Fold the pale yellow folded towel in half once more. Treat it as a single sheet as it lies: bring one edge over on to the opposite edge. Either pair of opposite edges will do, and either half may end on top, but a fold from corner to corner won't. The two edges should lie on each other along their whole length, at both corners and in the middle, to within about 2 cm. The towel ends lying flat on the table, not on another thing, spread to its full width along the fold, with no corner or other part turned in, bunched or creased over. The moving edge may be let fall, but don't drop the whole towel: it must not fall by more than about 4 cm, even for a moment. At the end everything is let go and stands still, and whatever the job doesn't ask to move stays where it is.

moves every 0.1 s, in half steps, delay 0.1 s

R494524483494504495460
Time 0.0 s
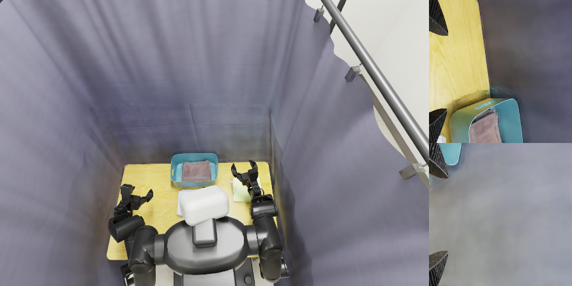C558 R532802411477529593597502523093e556792265 L392804369512561578599501484092e413791252

R485550468491508491460
R476562459487508491465e521486474
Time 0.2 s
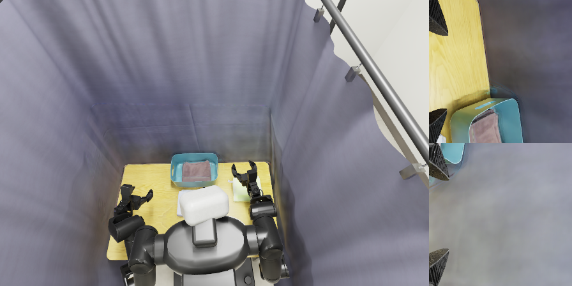C558 R531807408481532593598499520071e557791264 L392804369512561578599501484092e413791252

R476562459487508491481e532486481
R478564457487506489494
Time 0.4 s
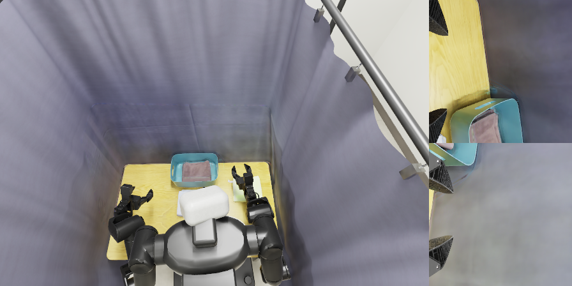C558 R529812404486536592599496517053e558790261 L392804369512561578599501484092e413791252

R478564459487506489500
R480566460487508489500e513494495
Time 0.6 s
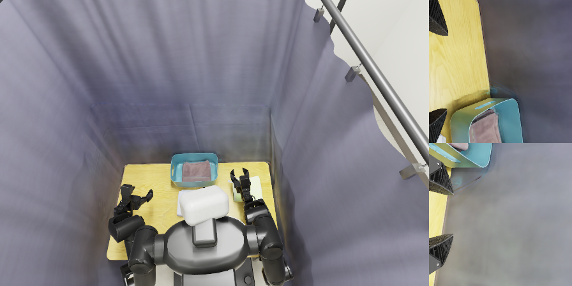C558 R527819400490541591599492514052e559789260 L392804369512561578599501484092e413791252

R478566459487510491500e518496502
R478566461487508491500
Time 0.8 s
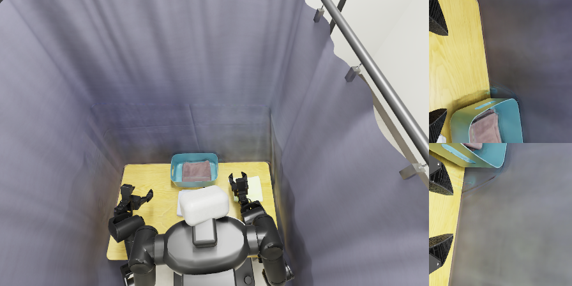C558 R526825396496545589599489510052e560789259 L392804369512561578599501484092e413791252

R478564461487506491500
R480564462487508489500e499502506
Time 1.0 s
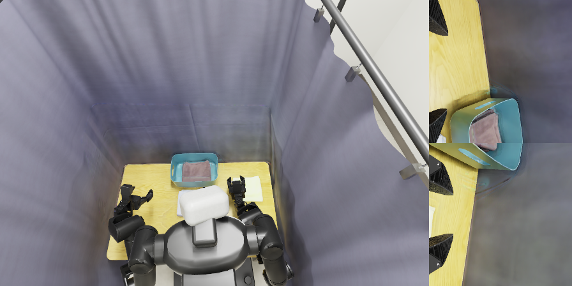C558 R524831393499549587599486508052e560789259 L392804369512561578599501484092e413791252

R481560466487508491500e507504513
R486538480493502493500
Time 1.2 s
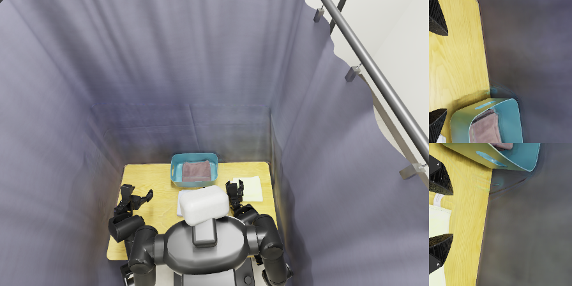C558 R522838389504553585598483506052e559789260 L392804369512561578599501484092e413791252

R490528485495502493500
R494530483495504493500
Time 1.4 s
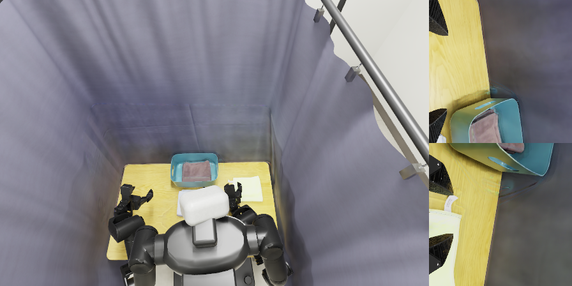C558 R522840388506554584598481505052e559789261 L392804369512561578599501484092e413791252

R492530483494504495500e510504517
R495524487494504495500e520504522
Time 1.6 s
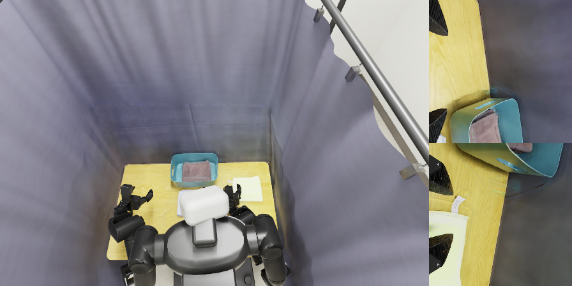C558 R521844385508556582598480504052e559790262 L392804369512561578599501484092e413791252

R495518493
R493514493498502498500
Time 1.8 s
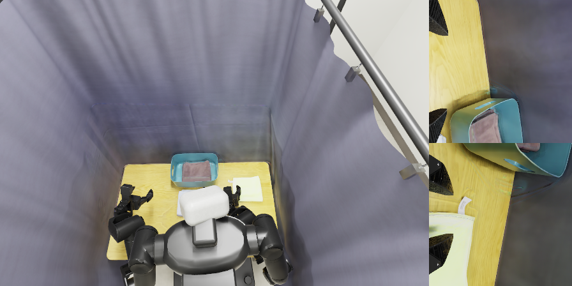C558 R520845385509557582598479504052e560790263 L392804369512561578599501484092e413791252

R497516492
R497514494496502498500e512502517
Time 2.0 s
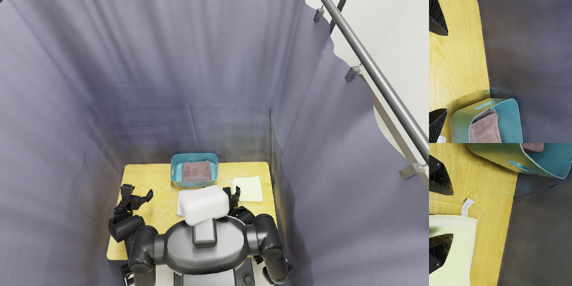C558 R520847384510557581598478503052e560790264 L392804369512561578599501484092e413791252

R499514494e518502522
R498510498498502496500
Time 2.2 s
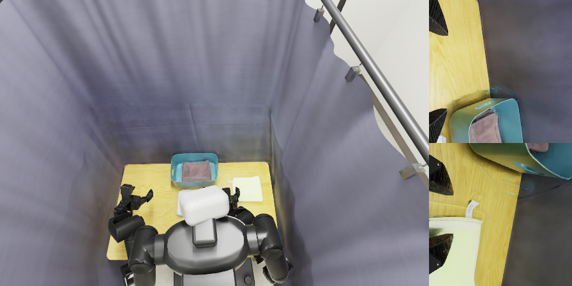C558 R520848383511558580597477503052e561790265 L392804369512561578599501484092e413791252

R498506496
Re506500505
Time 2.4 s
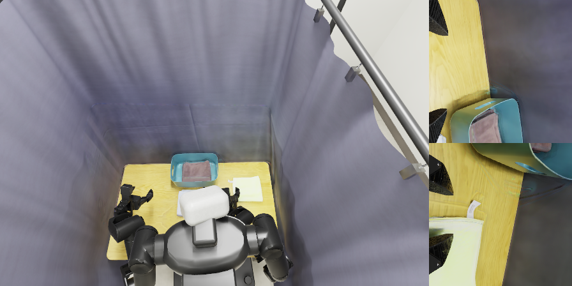C558 R519849383512559580597477502052e562790266 L392804369512561578599501484092e413791252

Re510500505
hold
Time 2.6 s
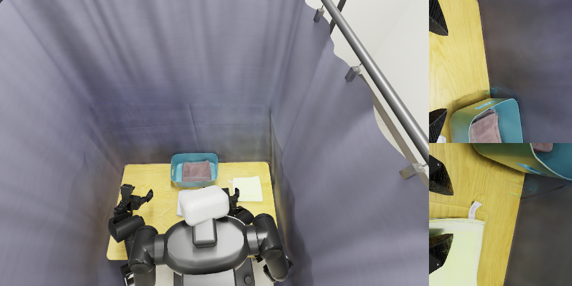C558 R519849383513559580597476502052e562791266 L392804369512561578599501484092e413791252

hold
hold
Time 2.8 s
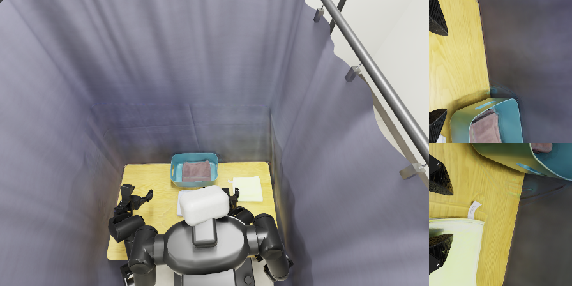C558 R519849383513559580597476502052e562791266 L392804369512561578599501484092e413791252

R506504503
R510506505
R510506503
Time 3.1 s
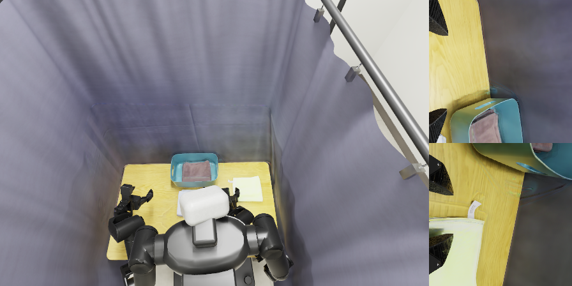C558 R520849383513559580597476502052e562791266 L392804369512561578599501484092e413791252

R508506505e521498512
R508508505e525496515
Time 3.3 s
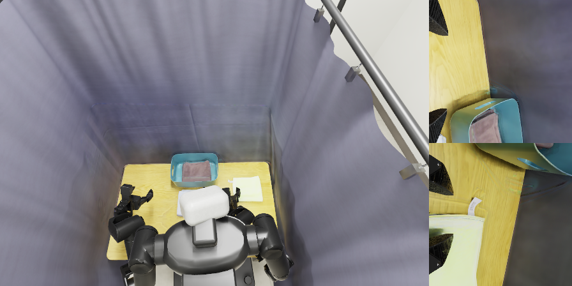C558 R521850383513559580597477502052e564790267 L392804369512561578599501484092e413791252

R510506505
R508506505
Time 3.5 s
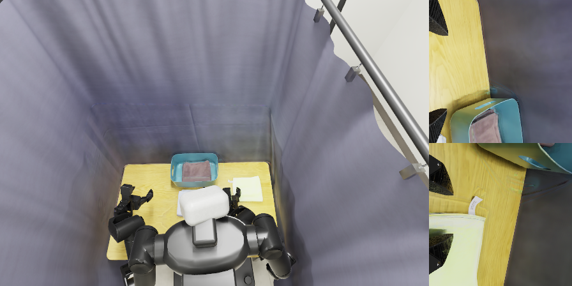C558 R522850384513559580597476502052e565790268 L392804369512561578599501484092e413791252

R510508505
R508506505
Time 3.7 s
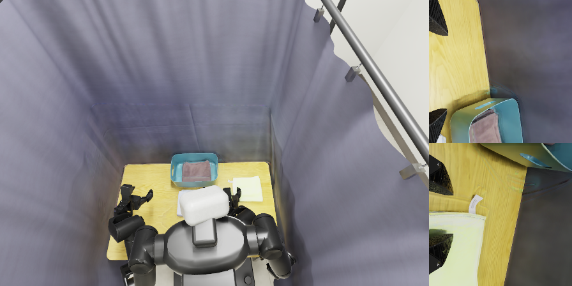C558 R523851384513559580597476501052e566790269 L392804369512561578599501484092e413791252

R506508503
R506510503e515496508
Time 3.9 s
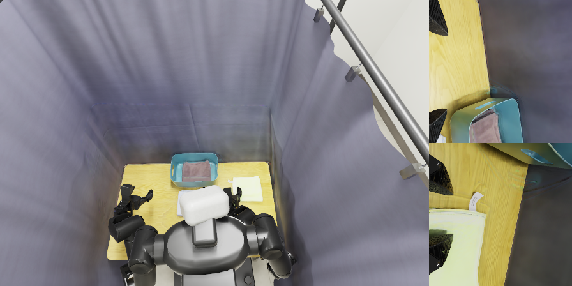C558 R524852385513558580597476501052e566790269 L392804369512561578599501484092e413791252

R506510503e515496510
R504508502
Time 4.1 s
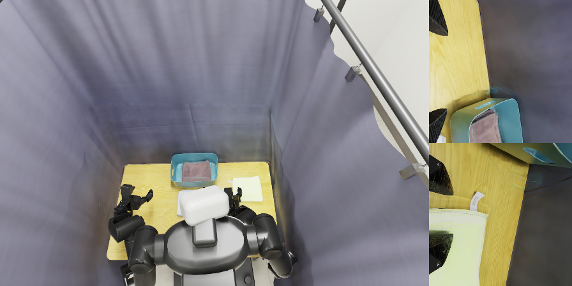C558 R524853385513559580597476502052e567790270 L392804369512561578599501484092e413791252

R502508500
R502510498
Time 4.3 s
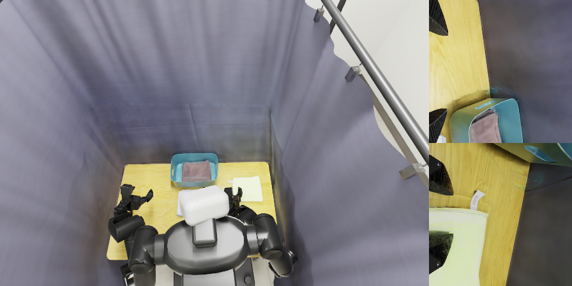C558 R525853385513559580597476501052e568790270 L392804369512561578599501484092e413791252

R502512500
R502512500
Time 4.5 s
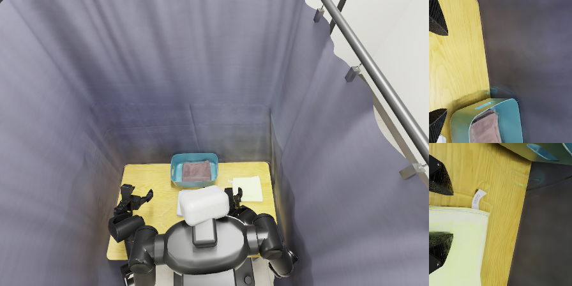C558 R525854385514558580597476501052e568790270 L392804369512561578599501484092e413791252

R500500500
R500500500500500500500
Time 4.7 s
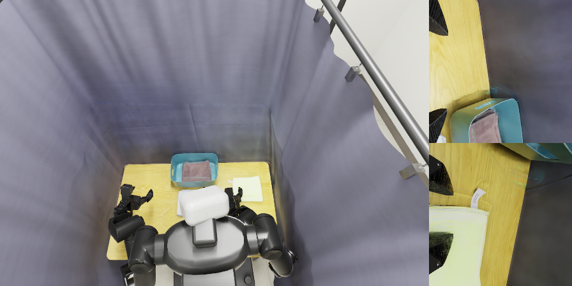C558 R525854386513558580597476501052e568790270 L392804369512561578599501484092e413791252

hold
hold
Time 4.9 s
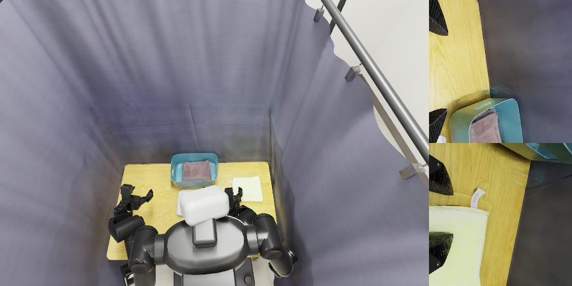C558 R525854386514558580597476501052e568790270 L392804369512561578599501484092e413791252

R498492500500500500460
R498484500500500500460
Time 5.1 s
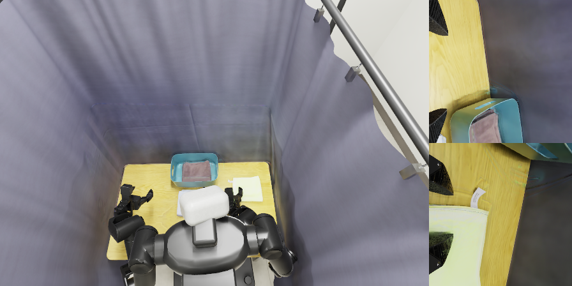C558 R525854386514558580597476501044e568790270 L392804369512561578599501484092e413791252

R500486500500500500460
R502494498500500500475
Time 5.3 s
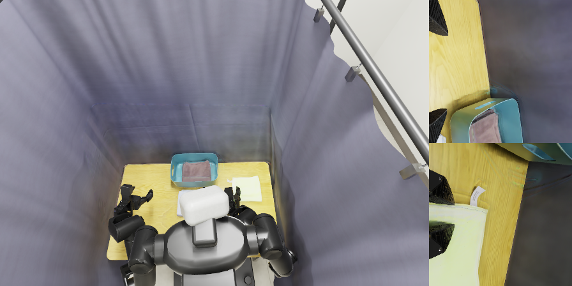C558 R525852386513558580597476501012e568790270 L392804369512561578599501484092e413791252

R504498498500500500488
R502500500500500500492
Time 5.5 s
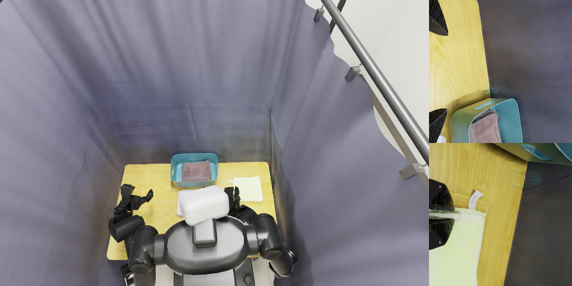C558 R525852386513558580597476501009e568790270 L392804369512561578599501484092e413791252

R502500500500500500492
R500500500500500500492
R482494500
R468490499
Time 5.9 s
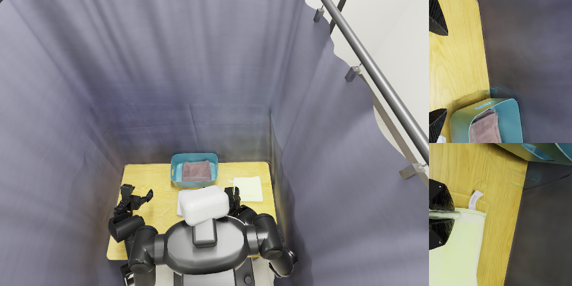C558 R524852385514558580597476501009e567790270 L392804369512561578599501484092e413791252

R462488500
R474490501
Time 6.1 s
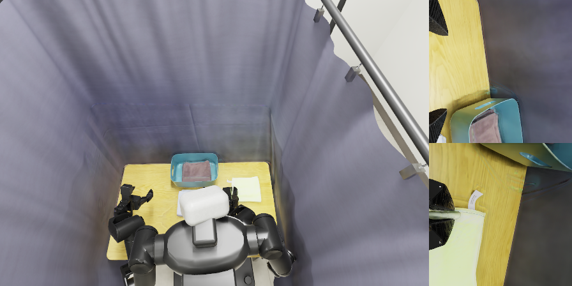C558 R521851385513558580597476501009e566791271 L392804369512561578599501484092e413791252

R472478503501500508492
R464466502500500516492
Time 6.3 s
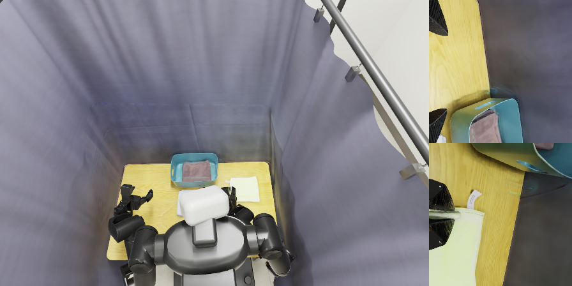C558 R518850385512559580597478501009e564791271 L392804369512561578599501484092e413791252

R476476501501500512492e504500504
R492492499e507500507
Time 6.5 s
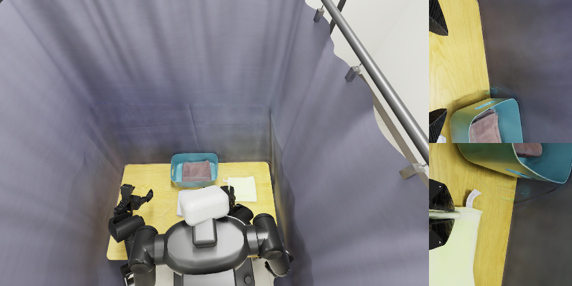C558 R515847385509559580599483501009e564791271 L392804369512561578599501484092e413791252

hold
hold
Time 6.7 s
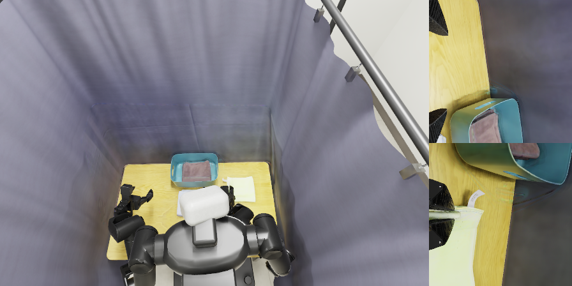C558 R515847385509559580599483501009e565791271 L392804369512561578599501484092e413791252

hold
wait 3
R516480502499500510492
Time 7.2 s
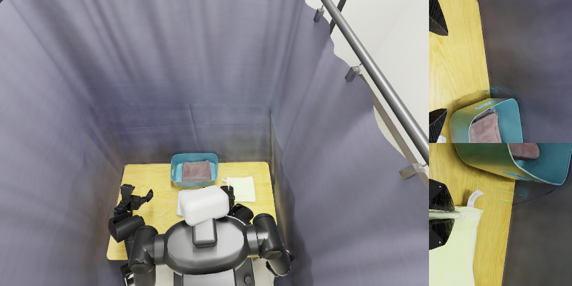C558 R515846385509559580599483501009e565791271 L392804369512561578599501484092e413791252

R530458501500500518492
R550448503502502520492
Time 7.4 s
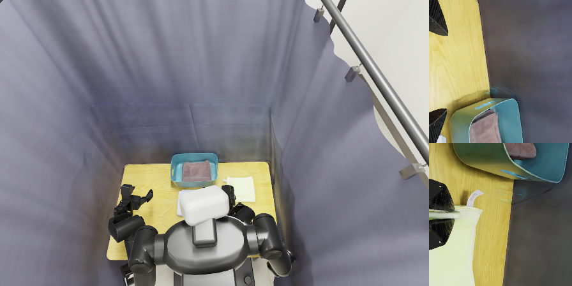C558 R518842386505560580599489501009e568789269 L392804369512561578599501484092e413791252

R556450500500500520492
R568460501500500518492
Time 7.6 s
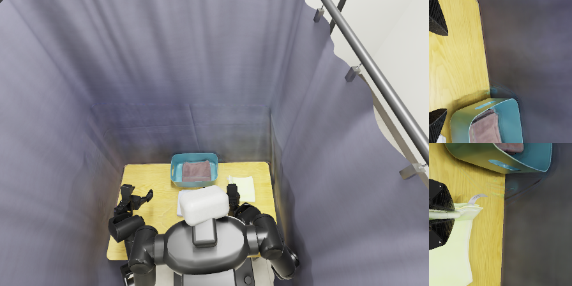C558 R523837386501560580600498501009e573786267 L392804369512561578599501484092e413791252

R572468502500500516492
R558482500499500510492
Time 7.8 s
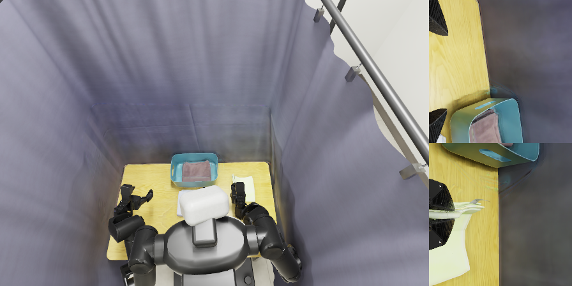C558 R529834386497560580600504501009e578783264 L392804369512561578599501484092e413791252

R560492500501500510492
R564500501500500516492
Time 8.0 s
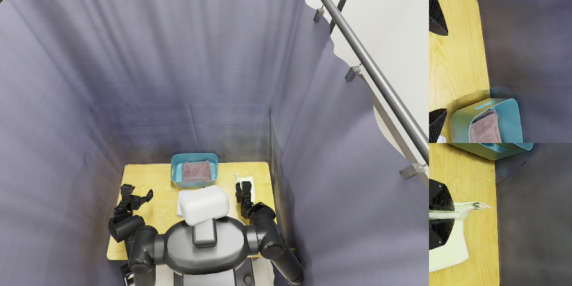C558 R534832386494559580600508502009e582780262 L392804369512561578599501484092e413791252

R564508499499502510492
R562520499499502510492
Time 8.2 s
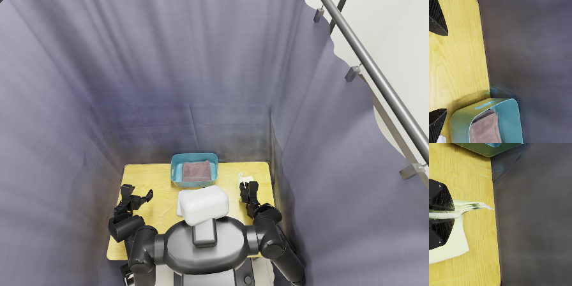C558 R541833386492559580599513501009e584777259 L392804369512561578599501484092e413791252

R561530496498500516492
R555528496497500510492
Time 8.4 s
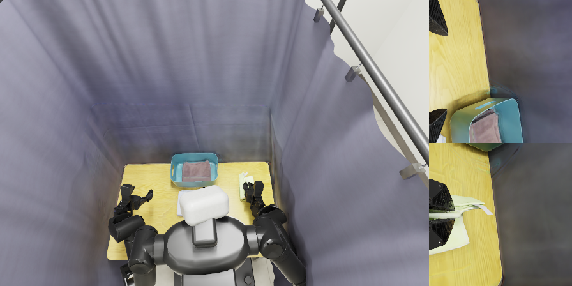C558 R546835387488558581598519501009e586775258 L392804369512561578599501484092e413791252

R543532494497500510492
R530532497501500512492e493500489
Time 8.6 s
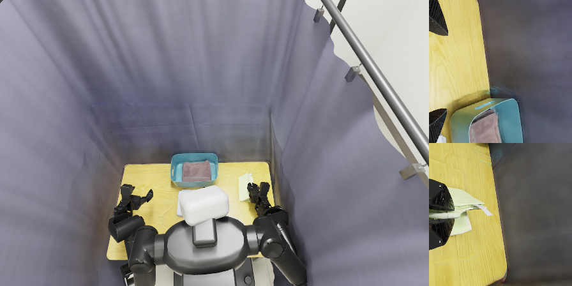C558 R550837387485558580597523501009e587774257 L392804369512561578599501484092e413791252

R534534498499502510492e491502491
R523522496499500508492
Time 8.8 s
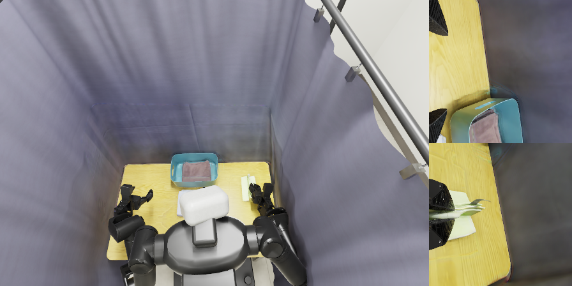C558 R553841386484558580597526501009e586774256 L392804369512561578599501484092e413791252

R516518498499500506492
R512522497499500508492
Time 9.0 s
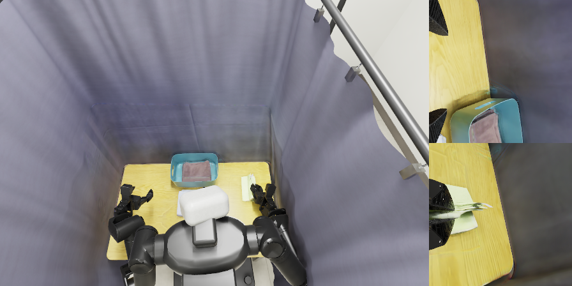C558 R555842387483557580596528501009e586774256 L392804369512561578599501484092e413791252

R510522497497500508492
R509522495497500506492
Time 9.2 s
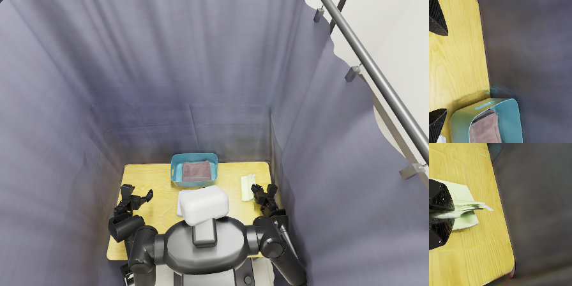C558 R556843387481556581595531501009e586774256 L392804369512561578599501484092e413791252

R507522493
R509524493498500504492
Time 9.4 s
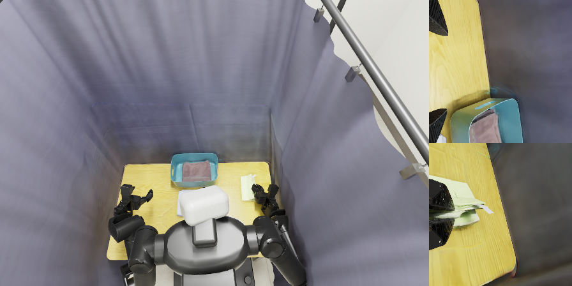C558 R557844387480555581595532501009e586774256 L392804369512561578599501484092e413791252

R509524493497500506492
R507522491
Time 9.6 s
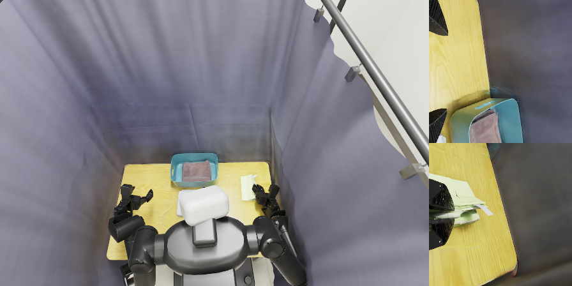C558 R557845388479555581594534501009e586775256 L392804369512561578599501484092e413791252

R503518490
R501512492
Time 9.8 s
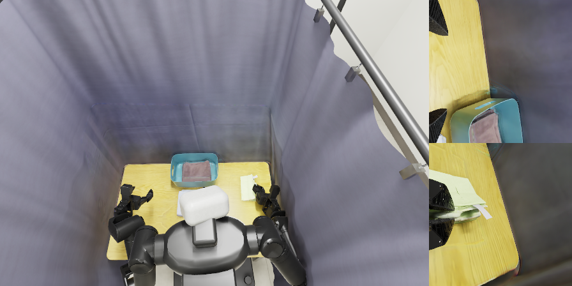C558 R558845387479555581594535501009e585775256 L392804369512561578599501484092e413791252

R501512492
R501512492
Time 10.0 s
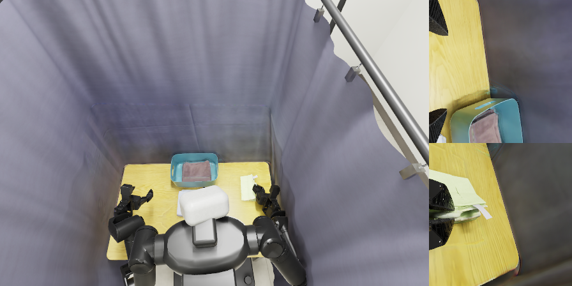C558 R558846387479555581594535501009e585775256 L392804369512561578599501484092e413791252

R501512492
R501510492
R501510492
R501510492
R503510492496498500516
R507510493496498500516
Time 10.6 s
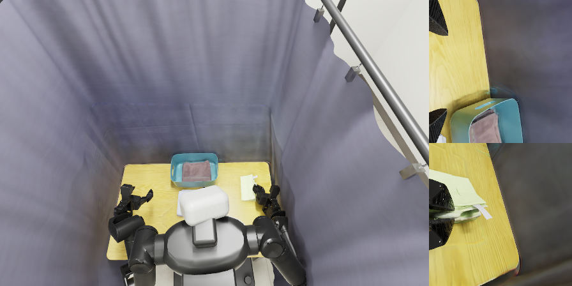C558 R558846387479555581594534501010e586775256 L392804369512561578599501484092e413791252

R515508492497500490517
R522494500502500482509
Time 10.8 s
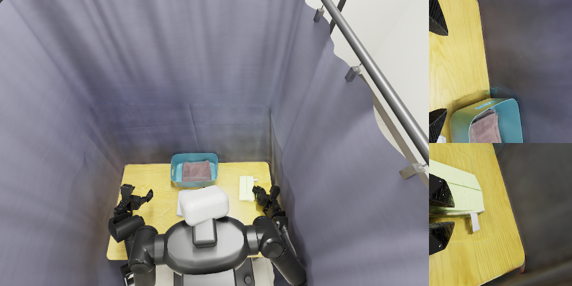C558 R560848386480558579595532500023e586774256 L392804369512561578599501484092e413791252

R517468494503500474515
R510444485501500468512
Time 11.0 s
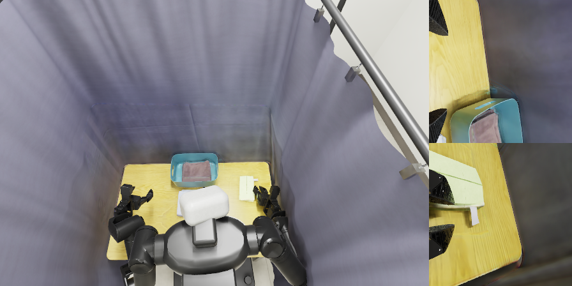C558 R562847385486559579597523500029e587773255 L392804369512561578599501484092e413791252

R486410482503498470525
R470388481503498472520
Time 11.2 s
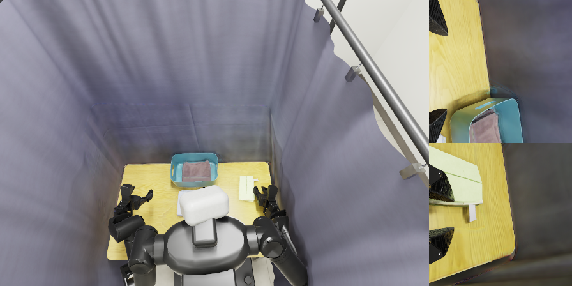C558 R562839382494561579599511500040e589770253 L392804369512561578599501484092e413791252

R473424491504498484514
R486468503504498496506
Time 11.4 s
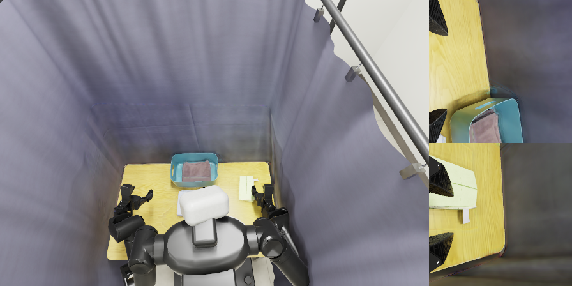C558 R559830381497560580600504501053e591768252 L392804369512561578599501484092e413791252

R502496500
R500494502
